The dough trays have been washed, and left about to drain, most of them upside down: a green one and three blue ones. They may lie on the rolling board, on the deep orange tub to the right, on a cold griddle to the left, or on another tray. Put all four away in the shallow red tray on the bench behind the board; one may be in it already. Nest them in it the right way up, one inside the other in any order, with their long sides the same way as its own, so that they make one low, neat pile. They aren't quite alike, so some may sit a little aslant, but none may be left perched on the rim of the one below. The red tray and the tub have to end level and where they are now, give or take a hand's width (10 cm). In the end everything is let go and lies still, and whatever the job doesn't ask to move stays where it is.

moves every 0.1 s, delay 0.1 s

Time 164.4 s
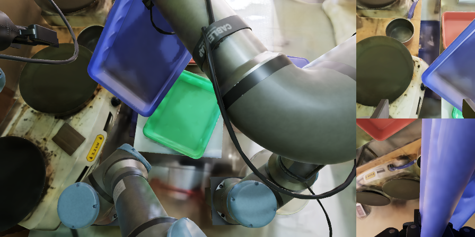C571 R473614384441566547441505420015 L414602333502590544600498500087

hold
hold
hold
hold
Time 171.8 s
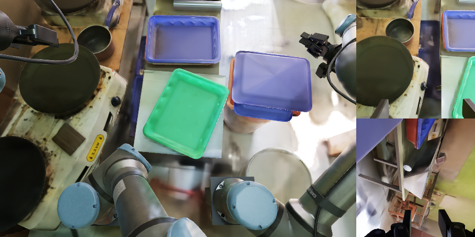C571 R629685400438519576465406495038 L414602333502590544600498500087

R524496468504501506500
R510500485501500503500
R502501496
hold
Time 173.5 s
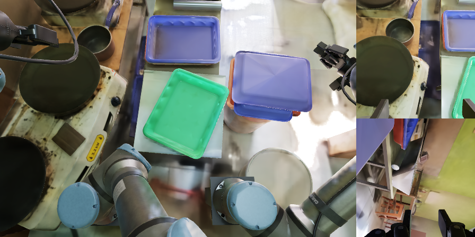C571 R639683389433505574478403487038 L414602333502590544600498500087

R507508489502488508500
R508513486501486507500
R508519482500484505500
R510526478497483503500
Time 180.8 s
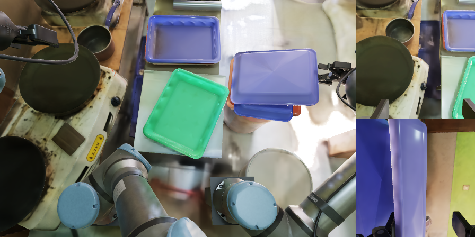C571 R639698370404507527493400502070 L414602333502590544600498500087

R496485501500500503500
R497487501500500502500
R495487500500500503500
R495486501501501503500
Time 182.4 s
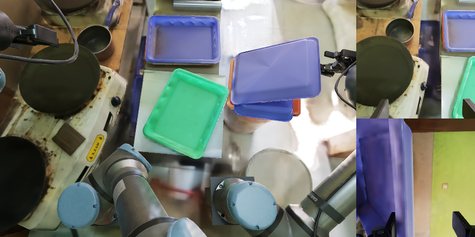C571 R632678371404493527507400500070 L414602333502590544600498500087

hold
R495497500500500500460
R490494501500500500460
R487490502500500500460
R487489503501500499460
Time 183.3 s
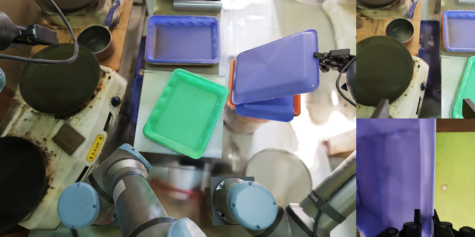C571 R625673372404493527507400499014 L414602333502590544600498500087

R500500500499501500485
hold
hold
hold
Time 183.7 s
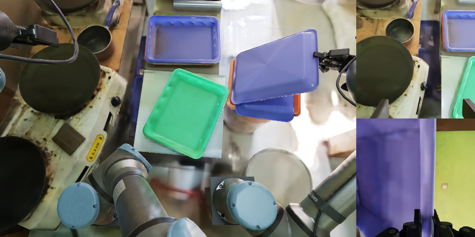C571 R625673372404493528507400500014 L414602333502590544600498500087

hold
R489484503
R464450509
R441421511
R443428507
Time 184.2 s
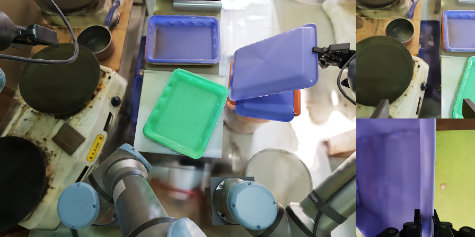C571 R621667373404493528507400500014 L414602333502590544600498500087

R469463501
R491492500
hold
hold
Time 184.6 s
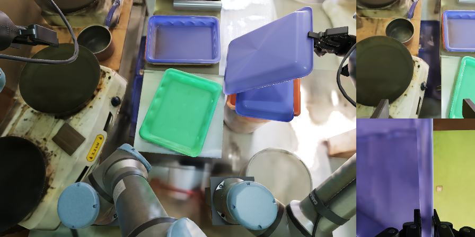C571 R607649374404494528507400500015 L414602333502590544600498500087

hold
R497498499501498499490
R487489495503492497490
R473476489506484493490
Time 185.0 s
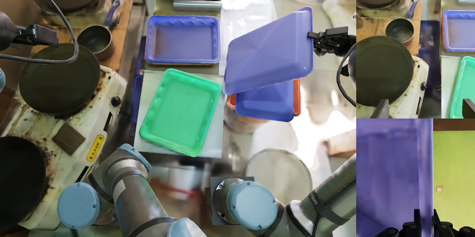C571 R606648374404494526506400499015 L414602333502590544600498500087

R462465482508476488490
R457462476510470483490
R457464472510466477490
R463467472512465472490
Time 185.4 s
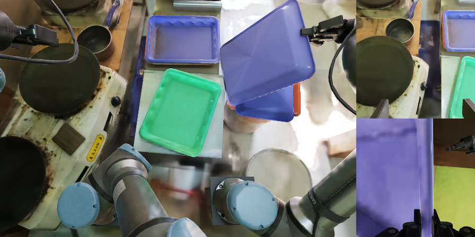C571 R593637367401509495491401489015 L414602333502590544600498500087

R472470476513467466490
R483473484514471462490
R493472496516476458490
R501468507518481458490
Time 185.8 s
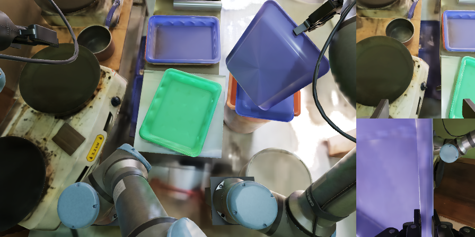C571 R583627360424553463460416463015 L414602333502590544600498500087

R506463515520487461490
R508460520520493466490
R507460521519497472490
R505466517515499479490
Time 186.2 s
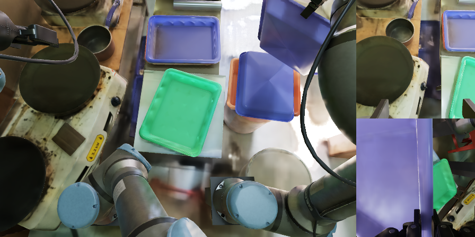C571 R585613365465589472435455439015 L414602333502590544600498500087

R503477511510499488490
R501489505505500495490
R500497501
hold
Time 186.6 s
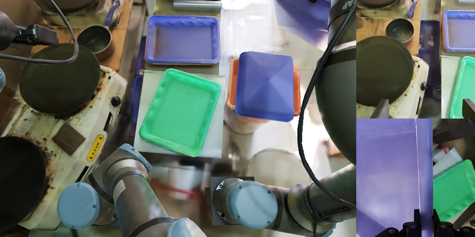C571 R587606369479596482430472434015 L414602333502590544600498500087

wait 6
R500500500500499500490
R500499501500497500490
R499499501501494501490
R499499502503490501490
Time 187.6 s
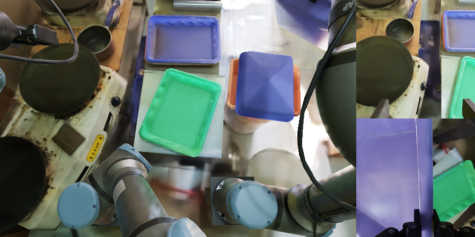C571 R586606369479596483431473432015 L414602333502590544600498500087

R498500502504487502490
R497498503505484502490
R497497503505482502490
R496496503506480502490
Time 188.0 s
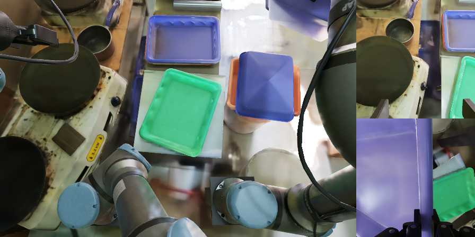C571 R586605370480597484445475420015 L414602333502590544600498500087

R497496503507478502490
R496496504508476502490
R496496504508474502490
R496495504508472503490
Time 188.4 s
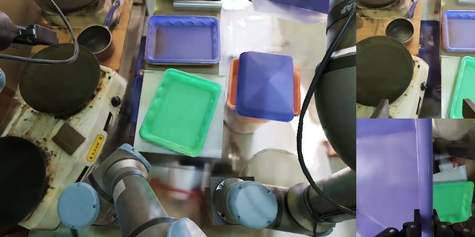C571 R584604371482597487471482406015 L414602333502590544600498500087

R496495504509471503490
R495495505509470502490
R494495505509470501490
R495495504509470501490
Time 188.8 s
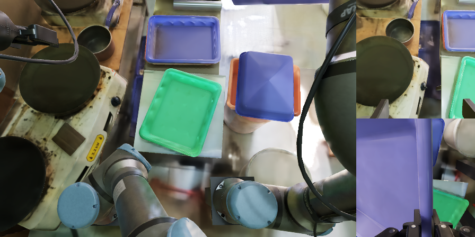C571 R583602372482598491503491400015 L414602333502590544600498500087

R495495504509471502490
R495495504509471501490
R494495505508471501490
R494495504508471500490
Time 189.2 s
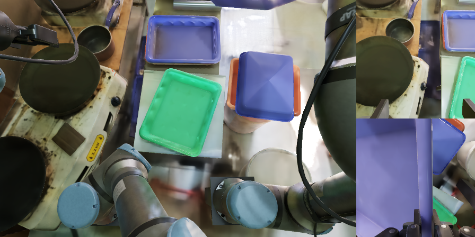C571 R581600374484599496545504411015 L414602333502590544600498500087

R495495504507472500490
R495495504508474500490
R496496504507476500490
R495496503507478500490
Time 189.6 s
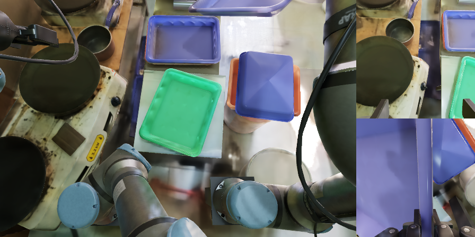C571 R579599375484599500573512432015 L414602333502590544600498500087

R495496503505480500490
R496496502505482500490
R497497503504485500490
R497498502503488500490
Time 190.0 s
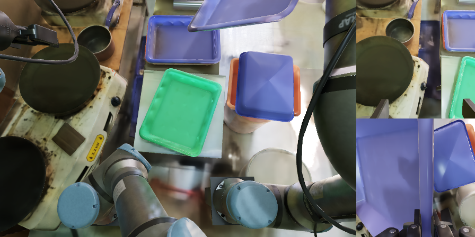C571 R578597376484599503587515454014 L414602333502590544600498500087

R498498501502491500490
R499498501502495500490
R499499500501498500489
R499500500500500500491
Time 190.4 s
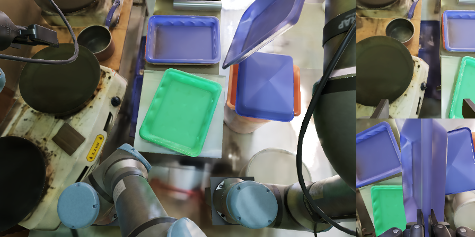C571 R577597377484599504592516463009 L414602333502590544600498500087

R499500500500500500491
R500500500500500500491
hold
hold
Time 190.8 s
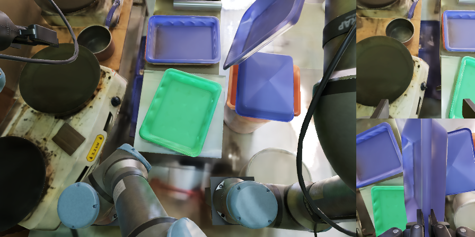C571 R577597377484599504592516463009 L414602333502590544600498500087

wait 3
R488507515500498502491
R456525551501492506491
R409550592502484511491
R427541570501487508491
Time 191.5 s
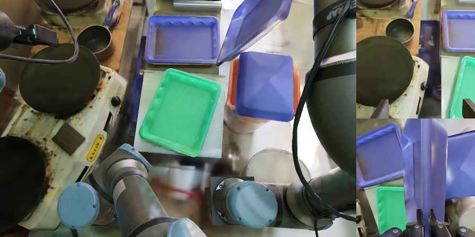C571 R567602388479598504593521469009 L414602333502590544600498500087

R405553572500485510491
R385565572500483511491
R399557561501485510491
R416550539500488508491
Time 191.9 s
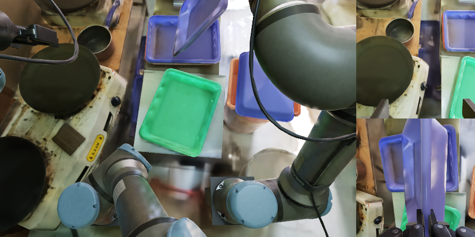C571 R529623416466594499593534489009 L414602333502590544600498500087

R440535524500492506491
R449529519500493504491
R489507504
hold
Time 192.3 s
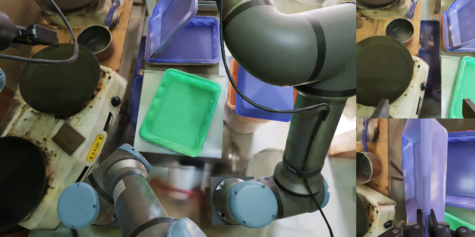C571 R509635424460592495592540498009 L414602333502590544600498500087

hold
hold
R504508501499500503491
R517529503497499510491
R535553504496498520491
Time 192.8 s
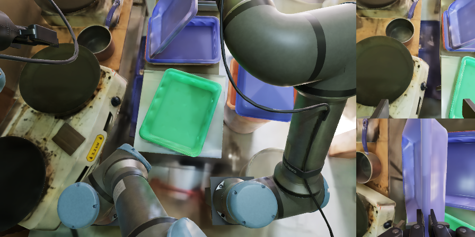C571 R509635424460592495592540498009 L414602333502590544600498500087

R551569504498498527491
R557568501501500529491
R553557499503502526491
R537536498502503518491
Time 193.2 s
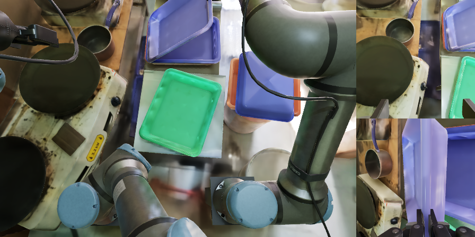C571 R528659426432573493573568499009 L414602333502590544600498500087

R518517499501502508491
R505505499
R500502499
hold
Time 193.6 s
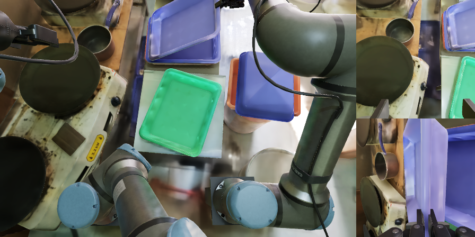C571 R535666425424565496565576499008 L414602333502590544600498500087

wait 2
R502505500500500502491
R504511500500500504491
R506515500500500506491
R507517499500501506491
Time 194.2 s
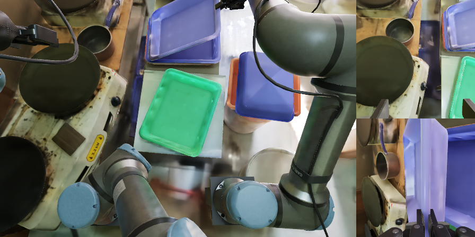C571 R535668425422562496562578499008 L414602333502590544600498500087

R507517499500501506491
R507517499500501506491
R507516499500500505491
R505512499500500504491
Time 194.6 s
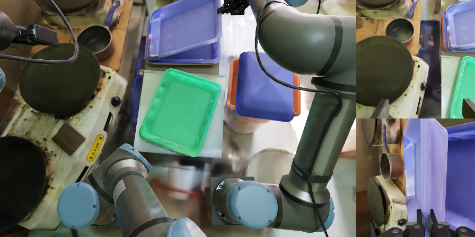C571 R538673425418556497557582499008 L414602333502590544600498500087

R504513499499500504491
R504514500499500505491
R505517500500500506491
R505516500500500506491
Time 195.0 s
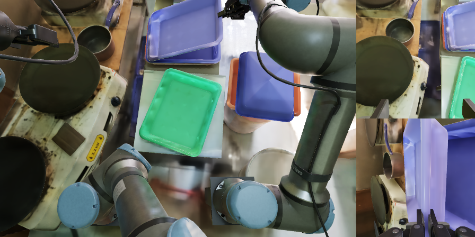C571 R539678425415552496552586499008 L414602333502590544600498500087

R505517500500501505491
R505517500500501505491
R505517500500500506491
R504514500500500505491
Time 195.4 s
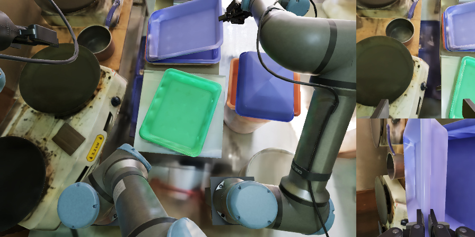C571 R541683425411546497546589499008 L414602333502590544600498500087

R504513501500500505491
R503514500500500505491
R504518500500500506491
R504517500500500505491
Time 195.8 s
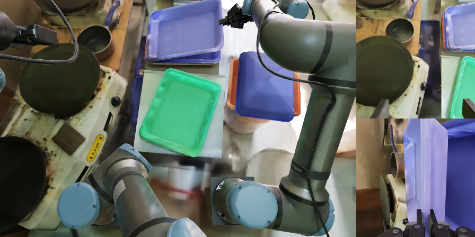C571 R542688425408540496540592499008 L414602333502590544600498500087

R504517500500501505491
R503516500500500506491
R503515500500500506491
R503514501500500505491
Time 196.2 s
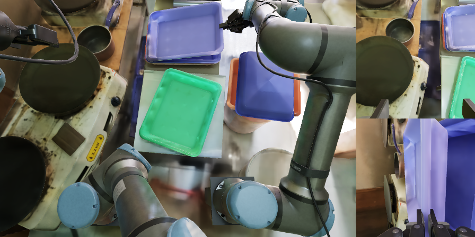C571 R543694424406534497534594499008 L414602333502590544600498500087

R502513500500501504491
R502513500500501504491
R501512500500500504491
R501511500500500503491
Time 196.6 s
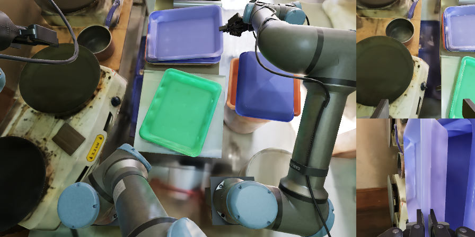C571 R543698424404528497528596500008 L414602333502590544600498500087

R501509501500500503491
R502508500
R502508500499500503491
R501507500
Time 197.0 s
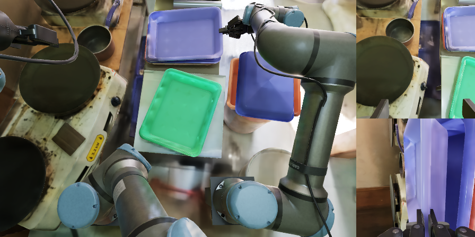C571 R543701425403525497525597500008 L414602333502590544600498500087

R501507501500500502491
R501507500500500502491
R501506500
R501506500
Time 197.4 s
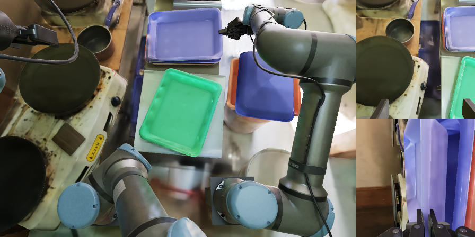C571 R543703425403523496523597500008 L414602333502590544600498500087

R501505500500501501491
R501505500
R501504500500501502491
R501505500
